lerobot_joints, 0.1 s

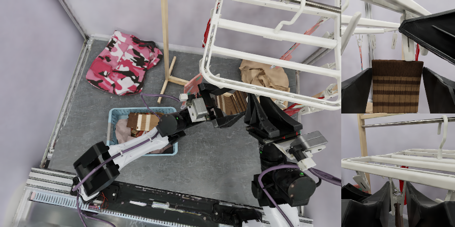R joints 15 61 48 45 -8 4, 345 -178 453, 77 36 53, 42 -91 0, 22. L joints -48 118 84 73 14 -10, 360 -160 392, 33 -71 62, -91 -42 0, 71. Camera 149 0 858, 28 5 -96, 17 -99 0
{"right_j1.pos": 15.1, "right_j2.pos": 61.2, "right_j3.pos": 48.5, "right_j4.pos": 44.7, "right_j5.pos": -7.6, "right_j6.pos": 4.4, "right_grip.pos": 25, "left_j1.pos": -47.6, "left_j2.pos": 118.2, "left_j3.pos": 84.5, "left_j4.pos": 73.4, "left_j5.pos": 13.8, "left_j6.pos": -10.3, "left_grip.pos": 83}

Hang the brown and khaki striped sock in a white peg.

{"right_j1.pos": 15.7, "right_j2.pos": 61.2, "right_j3.pos": 48.6, "right_j4.pos": 44.1, "right_j5.pos": -6.9, "right_j6.pos": 3.9, "right_grip.pos": 5, "left_j1.pos": -47.7, "left_j2.pos": 117.9, "left_j3.pos": 86.3, "left_j4.pos": 71.5, "left_j5.pos": 13.9, "left_j6.pos": -10.4, "left_grip.pos": 67}
